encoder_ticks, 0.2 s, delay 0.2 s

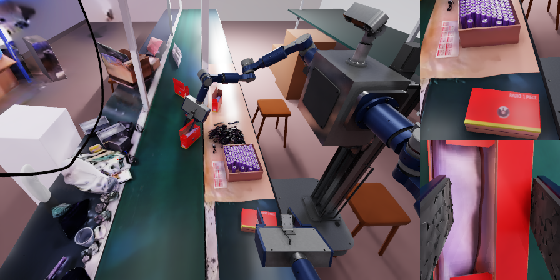R joints -37 72 53 -60 34 77 -37, 637 -282 119, 39 5 -92, 79 -54 31, 39. L joints 14 13 0 -75 27 -87 -76, 337 395 308, -3 -89 -45, -100 3 -1, 86. Camera 542 711 887, -3 -75 -66, -100 3 0
1623,2868,2649,1368,2436,2920,1622,39,2205,2199,2044,1196,2350,1055,1184,86

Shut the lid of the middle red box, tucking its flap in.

1572,2853,2613,1250,2426,2947,1705,67,2205,2199,2044,1196,2350,1055,1184,86
